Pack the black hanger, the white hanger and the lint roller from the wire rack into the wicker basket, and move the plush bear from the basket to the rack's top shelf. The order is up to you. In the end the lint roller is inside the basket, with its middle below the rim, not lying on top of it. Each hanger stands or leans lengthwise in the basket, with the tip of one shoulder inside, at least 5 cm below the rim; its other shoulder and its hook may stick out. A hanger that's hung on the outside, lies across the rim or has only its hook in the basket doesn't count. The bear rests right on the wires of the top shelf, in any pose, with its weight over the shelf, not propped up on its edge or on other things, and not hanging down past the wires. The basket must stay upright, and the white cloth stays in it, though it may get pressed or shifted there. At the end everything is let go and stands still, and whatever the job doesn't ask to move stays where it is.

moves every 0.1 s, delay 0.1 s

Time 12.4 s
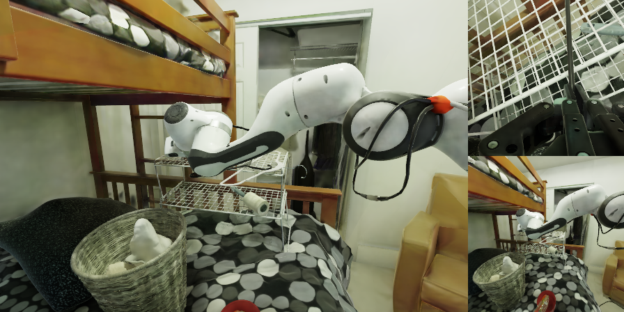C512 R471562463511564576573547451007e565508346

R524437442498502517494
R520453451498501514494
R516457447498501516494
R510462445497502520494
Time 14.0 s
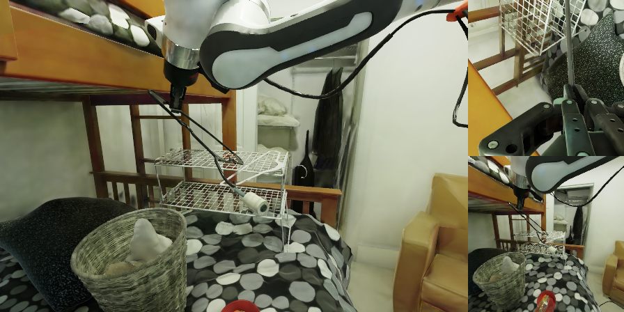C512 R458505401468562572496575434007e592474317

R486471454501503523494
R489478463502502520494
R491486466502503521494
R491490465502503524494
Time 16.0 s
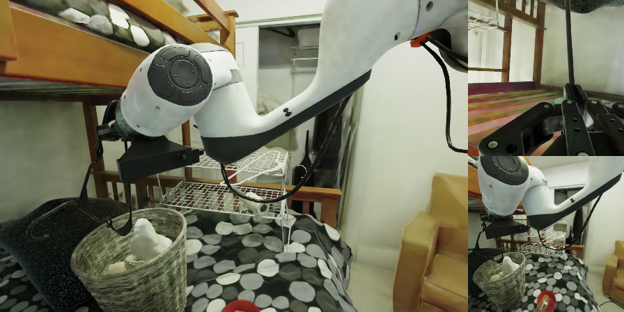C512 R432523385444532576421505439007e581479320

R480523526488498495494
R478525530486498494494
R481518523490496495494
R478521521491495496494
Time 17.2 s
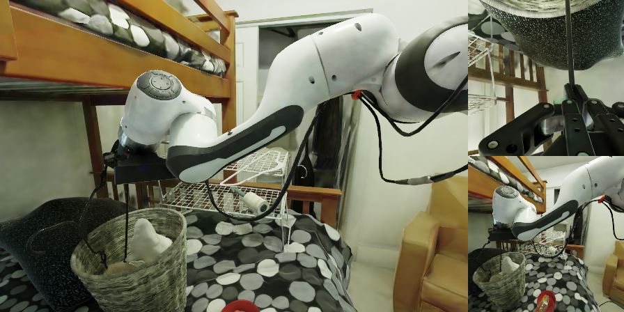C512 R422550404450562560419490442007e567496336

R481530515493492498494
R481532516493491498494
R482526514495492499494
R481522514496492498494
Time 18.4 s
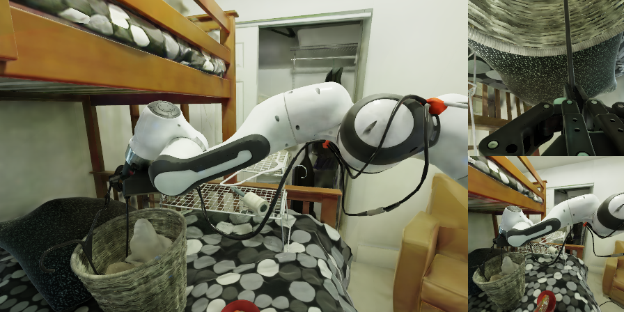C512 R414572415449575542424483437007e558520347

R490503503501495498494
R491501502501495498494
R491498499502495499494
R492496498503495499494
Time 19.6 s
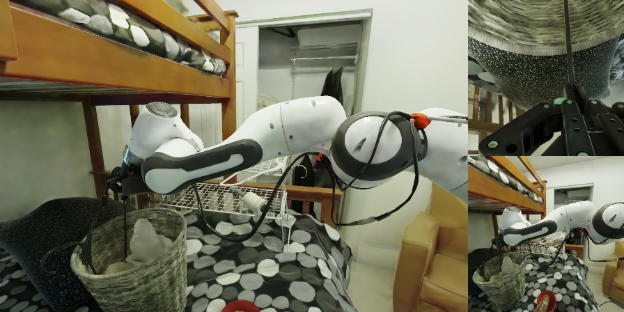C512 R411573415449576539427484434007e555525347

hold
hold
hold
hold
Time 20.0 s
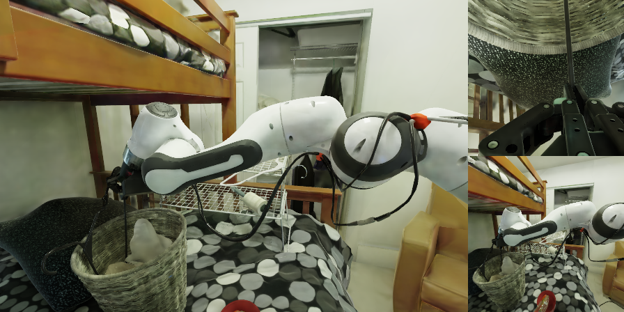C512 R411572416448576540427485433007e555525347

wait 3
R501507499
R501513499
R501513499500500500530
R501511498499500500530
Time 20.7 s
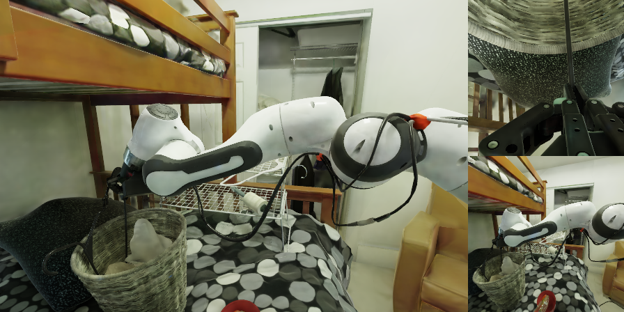C512 R411574416448576540427485433008e555526347

R501507498499501500528
R501505498499501499518
R501504499499501499509
R501504499
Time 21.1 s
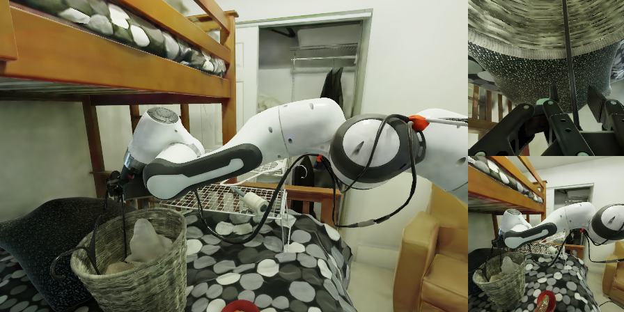C512 R411575416448576540427485433037e555526347

R502504500
R502503500
R502502500
hold
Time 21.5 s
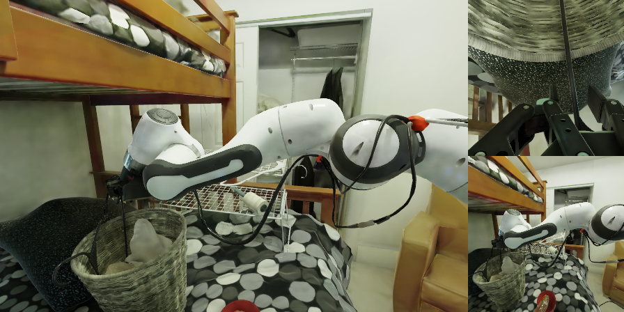C512 R411576416448576539427484434037e555526347

hold
hold
R507490495
R514480490
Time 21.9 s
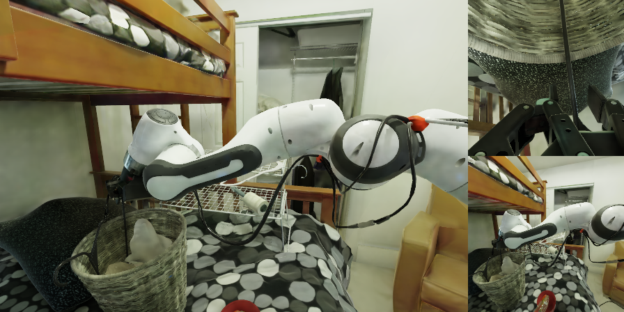C512 R411576416448576539427485434037e555525347

R524460482
R534443477
R532451480
R527469484
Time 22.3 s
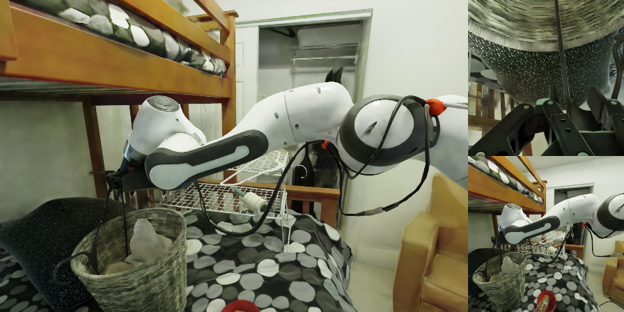C512 R414566413448576540426484435037e559518347

R520490488
R513503490
R508506492
R504504493
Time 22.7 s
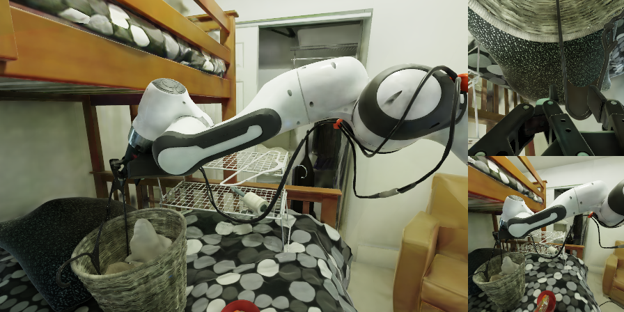C512 R420561411450576541426486435037e564508346

R502501494
R500500496
R499499497
R498499499
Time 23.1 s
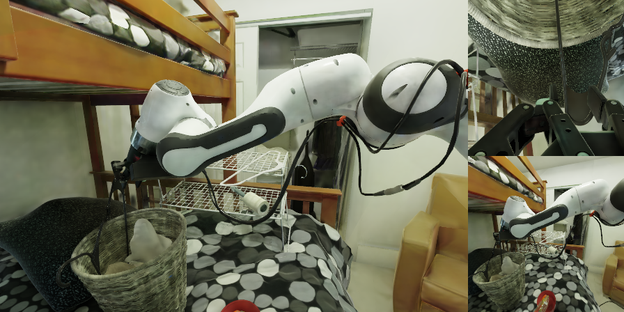C512 R421561409449576539426485434037e565506346

R498499500
R498500501
R498500502
R498500502
R498500502
R498500502
R498500502
R498500502
R498500502
R498500502
R498500502
R498501501
R499501501
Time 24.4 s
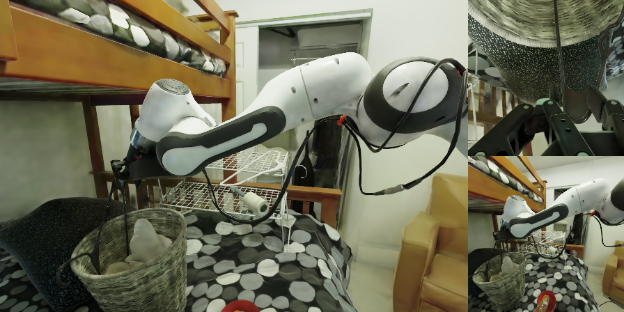C512 R420560409449576539427485434037e565506346

R499502501
hold
hold
hold
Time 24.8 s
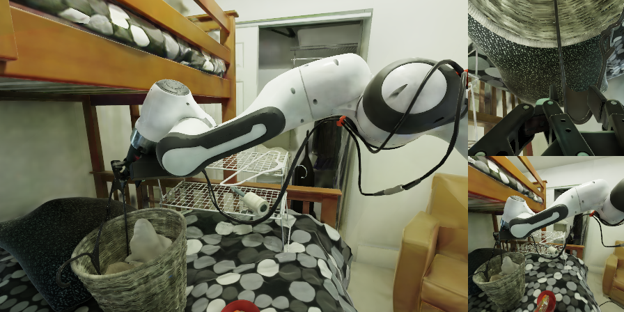C512 R420561410449576539426485434037e565506346

hold
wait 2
R500500499488517509500
R500500499476535518500
R500499500467550526500
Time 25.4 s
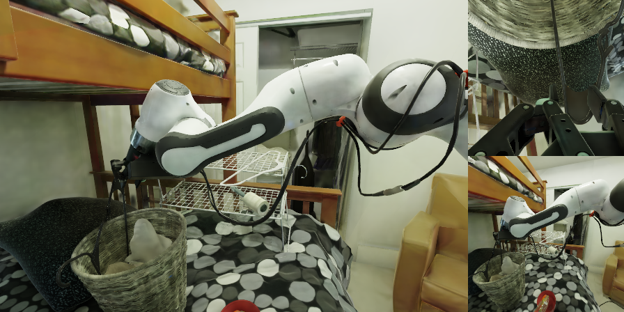C512 R420561410449577538420474446037e564507345

R500498499463557529500
R502497499460560530500
R504496499459562531500
R506495500459562531500
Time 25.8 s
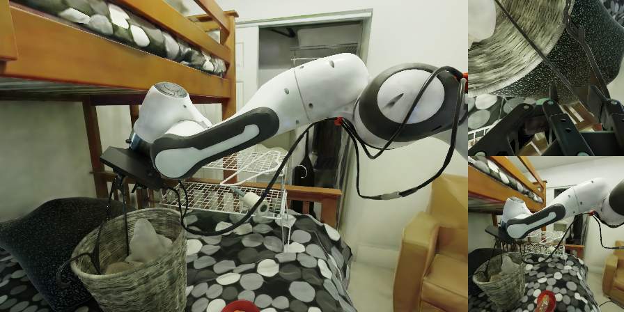C512 R418562409448576538421440513037e562507342

R506495501459563531500
R508503490466547520508
R509512480473531509508
R512521470477519502516
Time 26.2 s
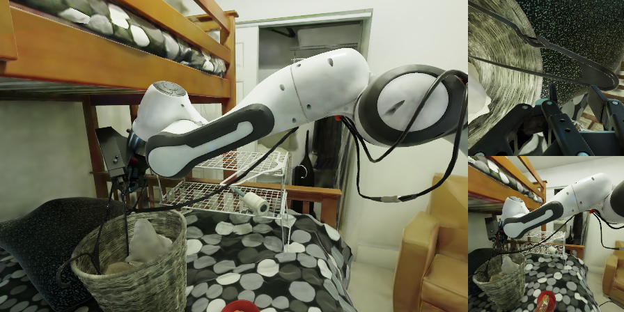C512 R418562408448577538454438563042e561507340

R515528465479514497510
R517530465481511496508
R518533463481510495511
R518534462481509495511
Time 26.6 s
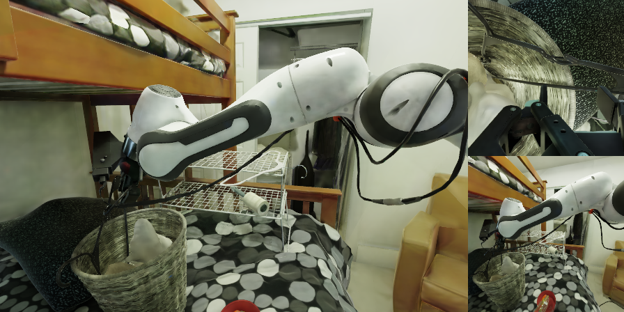C512 R418570398452583527464453580057e560507338

R519535462481509495508
R517534460479510494511
R515533459477510493511
R512525468482509493509
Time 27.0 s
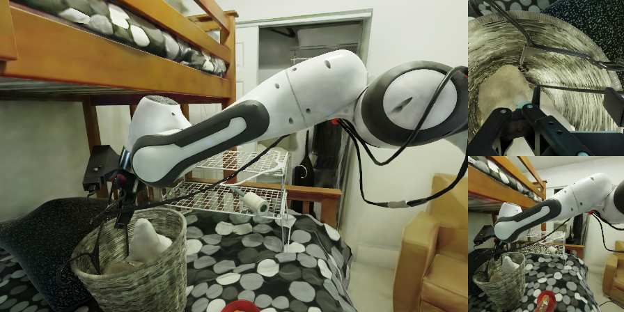C512 R420580387457589514468470590077e559507338

R505524471481508491511
R498526472480509489511
R494534480484508492510
R490542489489506495500
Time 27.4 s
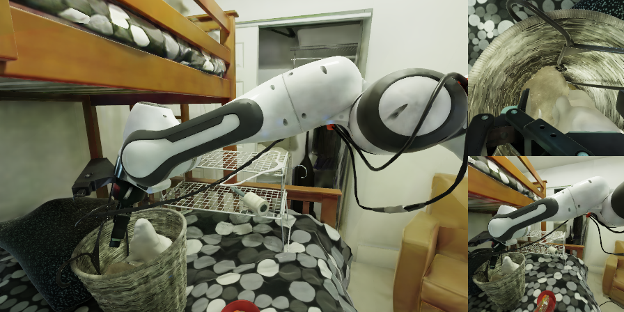C512 R421587378465594501472488595089e557512338

R491548496493505497500
R495540499495504497500
R497533501496504498500
R497524502498503499500
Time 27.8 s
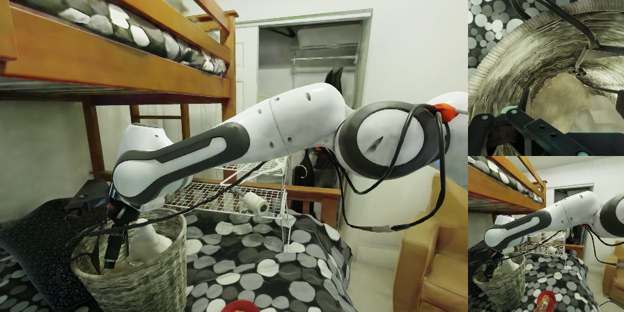C512 R420600376468595498473493596089e553519339

R498520502498503500500
R498517503499503500500
R498515503499503501500
R498513503499503501500
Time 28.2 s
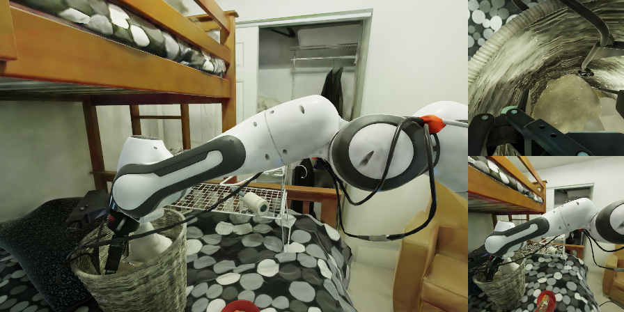C512 R419606376468595496473495596089e551524339

R498512503
R498511503
R498510503
R498510503
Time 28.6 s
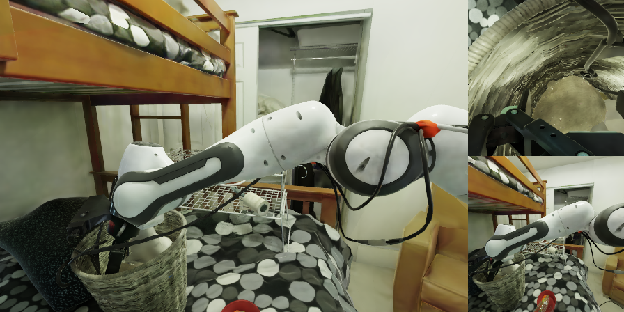C512 R419610376468595496473495596089e551526339

R499508503
R499505503
R499502503
R499501503
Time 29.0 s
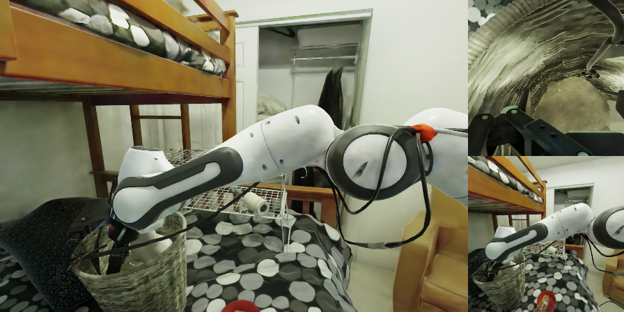C512 R419612376468595496474495596089e550527339

R500500503
R500501503
R500501503
hold
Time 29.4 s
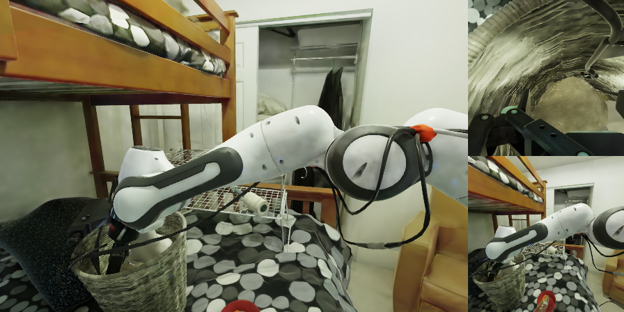C512 R418612377468595496474495596089e550527339

hold
hold
hold
hold
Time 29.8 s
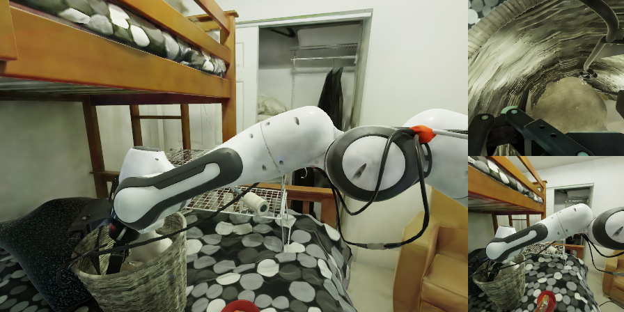C512 R418612377467595497475495597089e550527340

hold
R504506500500502500500
R506510500501503500500
R509513500501503499500
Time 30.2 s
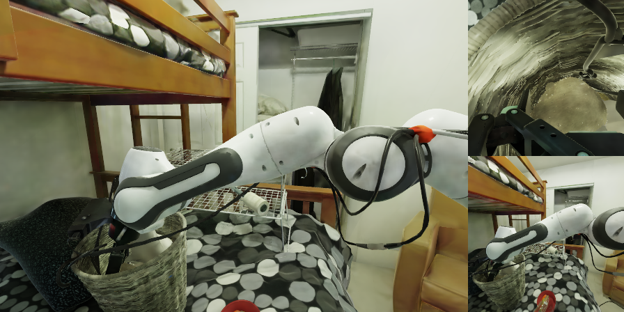C512 R418612377467594497477495597089e550527340

R511514500501503499500
R512512499
R512510499500502499500
R513509499500502498500
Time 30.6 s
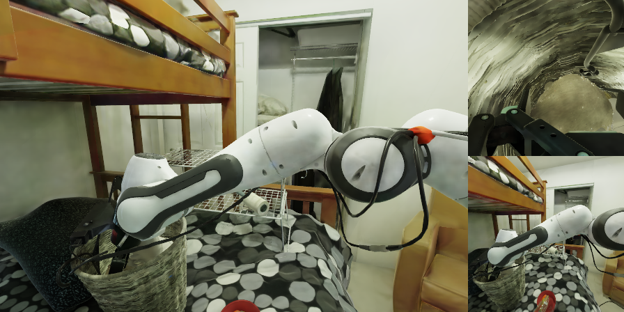C512 R419617378466594498480494598089e550527340

R513507498500502498500
R513505498
R511503498
R511500498
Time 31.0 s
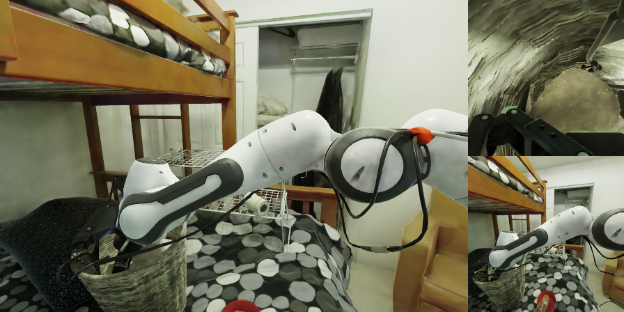C512 R420619378467594499482495598089e550528340

R510499497500501499460e503485496
R510498497500501499460
R510498497501500498460
R511498497501499498460
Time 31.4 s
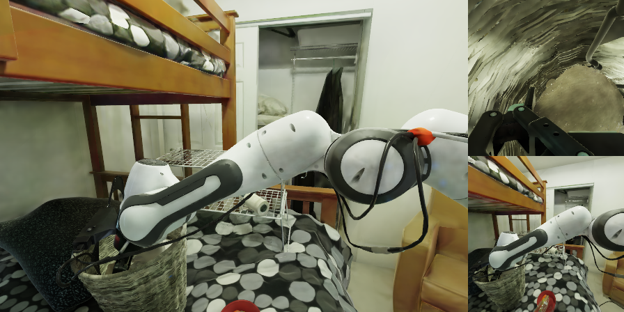C512 R420619378466594499483495598078e550527339

R510499497500499498460
R509500497500499498460
R507501497500499499460
R505502498
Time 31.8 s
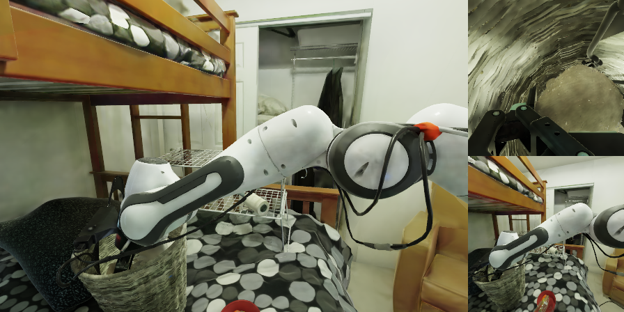C512 R422618378467594500483494598076e551525339

R503502499
hold
hold
hold
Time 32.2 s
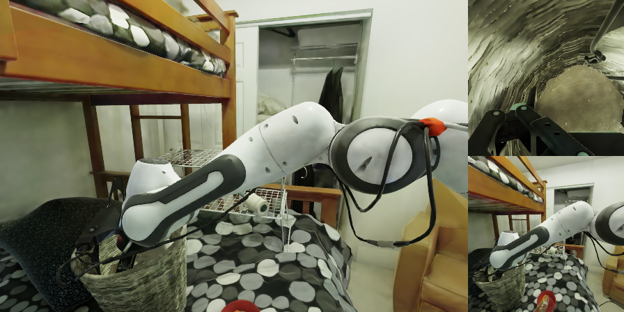C512 R423619378468595500483494598076e551523339

hold
hold
hold
hold
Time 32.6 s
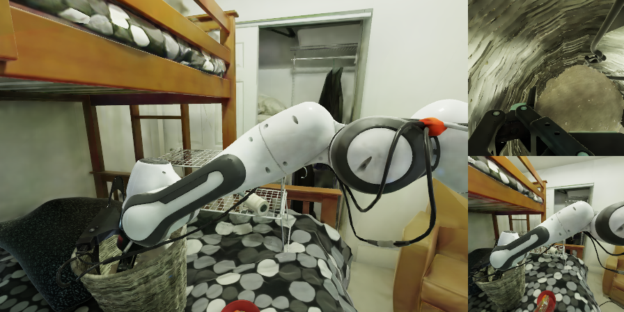C512 R423619378468595500482494598076e551523339

R498500500
R498500500
R498500500
R498500500
R498500500
R498500500
R498500500
R498500500
R498501500
R499484499
R501468499501498501490
R504446497502497501490
R508428495503495501490
R514420485504494500490
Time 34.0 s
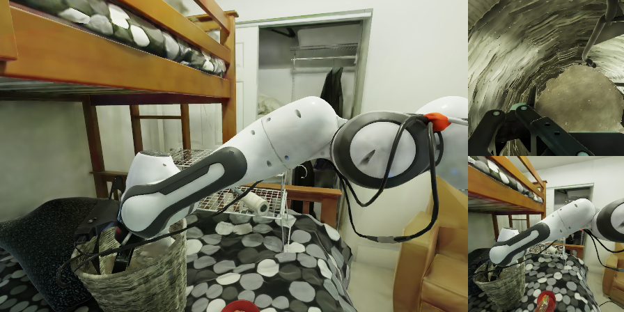C512 R421611378464593500481492598076e552520338

R520420475506492498490
R525425466507491497490
R528430462509490496490
R533434461512489496490e534440466
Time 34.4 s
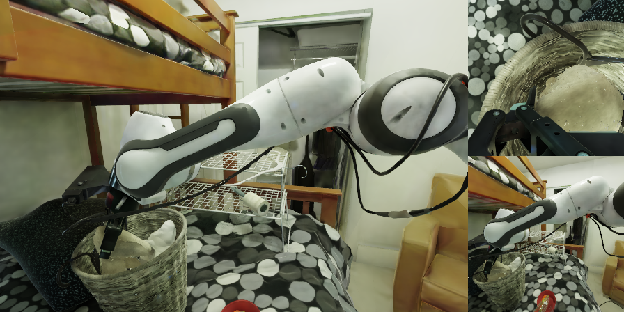C512 R420583371460592502473486595076e559505334

R536436462514488496490e537441464
R547438474517486496490
R557439486520485496490
R568445509521485495490
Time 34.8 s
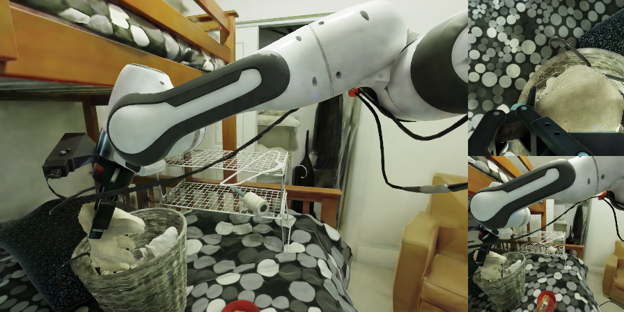C512 R425563360458590507459474587076e568492326

R574451526521485495490
R560470525516490496490
R552481530513492496490
R543488532512492496490
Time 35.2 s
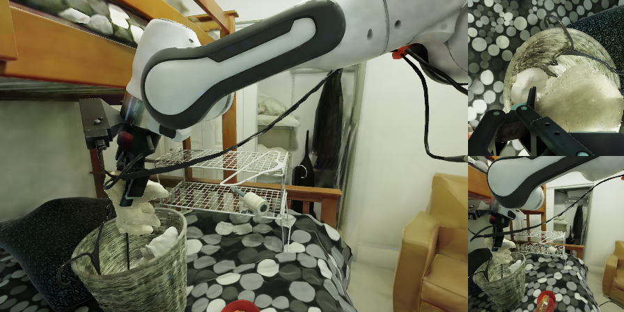C512 R439549366459590516447462576076e579481322

R537489537513491496490
R529491531511493497490
R526492534511494497490
R523492537511493497490
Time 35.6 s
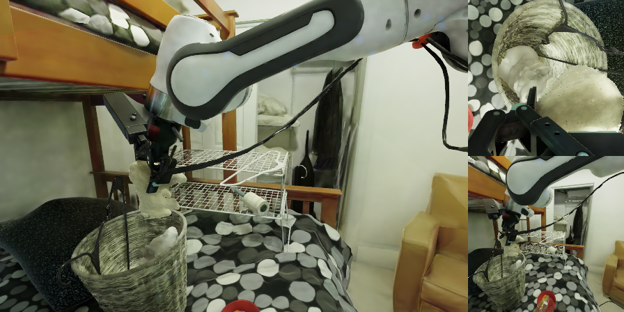C512 R447547376459589520439457567076e584478321

R523492543512493496490
R520493536510495497490
R518492538510494497490
R516491540510493497490
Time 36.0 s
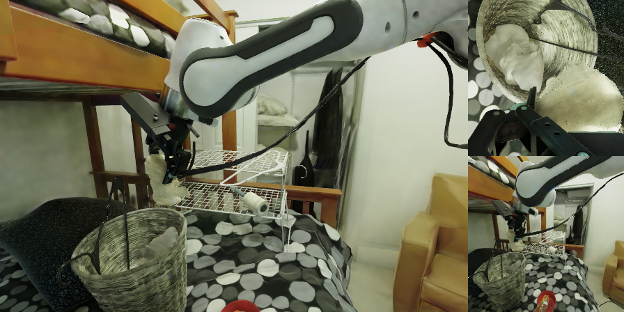C512 R451545385460588524434454560076e586478323

R516489545511492496490
R513490538510495497490
R511489540510494497490
R510489542510493497490
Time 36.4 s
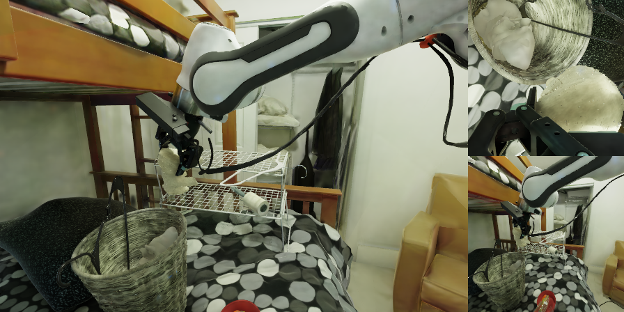C512 R455543397461587529429451550076e587478325

R510489548511492496490
R507492541510494497490
R505493543510494497490
R504494545511493497490
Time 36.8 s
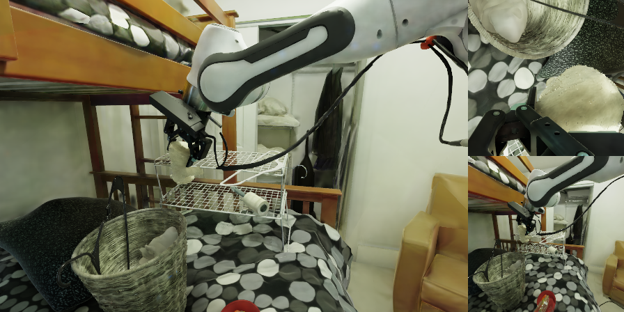C512 R459541407461586532424450541076e587478327

R505493550512492496490
R504494543510494497490
R505494544510495497490
R505494546511494496490
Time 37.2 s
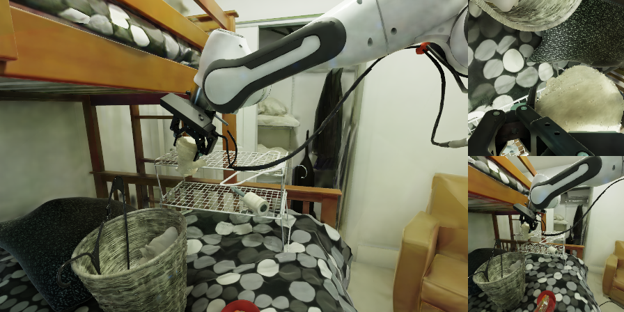C512 R461539420460584537420449530076e586480330

R506493551512493496490
R504494543510494497490
R504495545510494497490
R504495546511494496490
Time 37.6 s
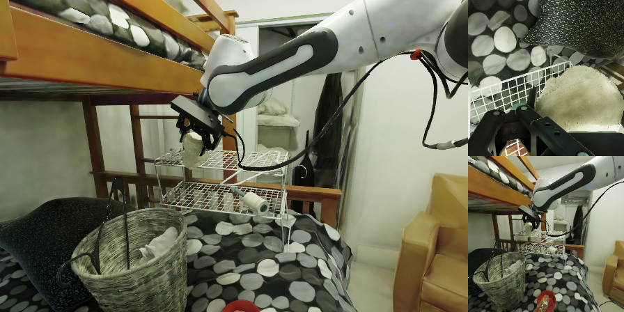C512 R464538431460582541417449521076e586482334

R505494551512493496490
R503495542510495496490
R504495544511494497490
R505495547512494497490
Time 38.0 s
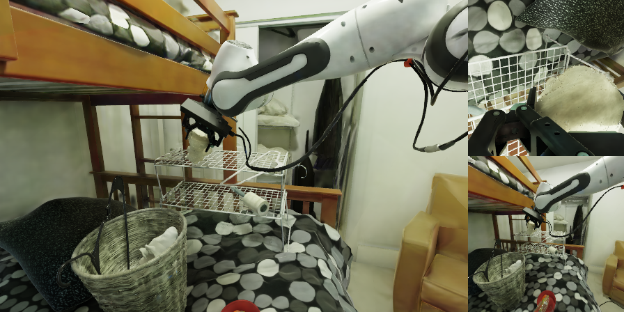C512 R466537443459579545414450511076e585485338

R506494551513493497490
R505496543511495498490
R507497544512494498490
R507497545513493499490
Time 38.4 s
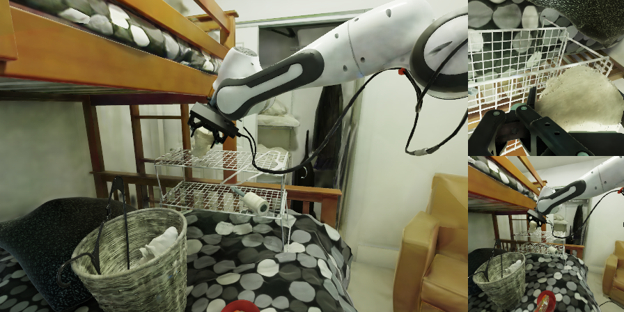C512 R469536453457576549413450502076e584487342

R509497549515492499490
R507497539512494499490
R508500539512494500490
R508501540513494500490
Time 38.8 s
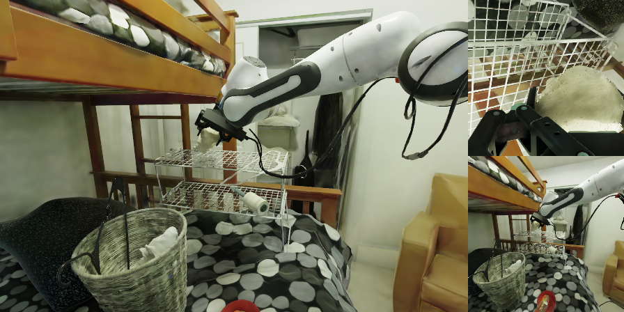C512 R473536466454570555413451490076e585490347

R509502544515493500490
R507502535512495500490
R506510533512495499490
R503515529512495498490
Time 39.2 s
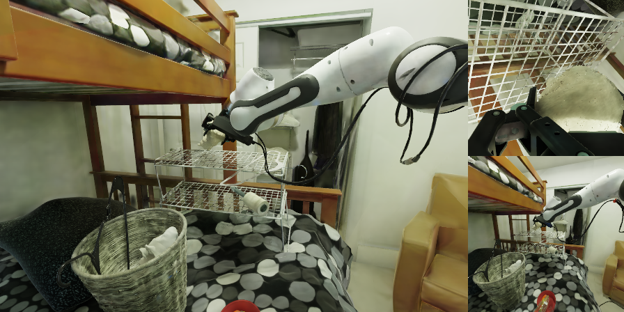C512 R477537477451563560414452480076e586494352

R502517528512495498490
R501514523510496498490
R500513519509497497490
R498511515507498497490
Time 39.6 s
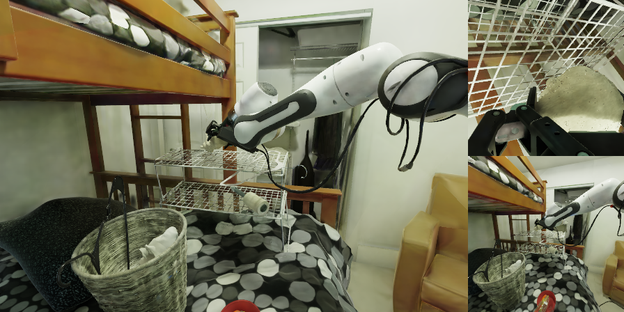C512 R480543484449558564415456472076e585498356

R497509512507498497490
R497508511506498497490
R498507510506498497490
R498506510506499497490
